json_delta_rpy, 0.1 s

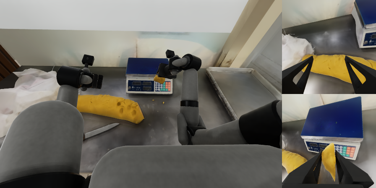R 611 -75 173, 65 30 -70, 12 -95 -29, 36. L 529 306 188, 73 13 -67, -2 -98 -21, 89. Base. Camera 62 57 578, 69 -3 -73, -2 -100 2

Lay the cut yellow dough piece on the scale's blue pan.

{"right": {"position": {"x": 24.6, "y": -2.3, "z": 0.6}, "rotation": {"roll": 0.4, "pitch": 0.1, "yaw": -1.4}, "grip": 0.38}}
